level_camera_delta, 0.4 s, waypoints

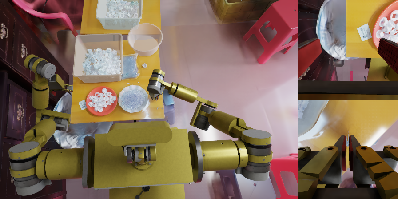R 50 1253 445, 0 100 0, 74 0 67, 4. L -486 1105 416, -2 100 -3, 100 2 7, 83. Camera 1286, 0 94 33, 100 0 0

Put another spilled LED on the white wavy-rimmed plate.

R499470501500501501496 L500498501
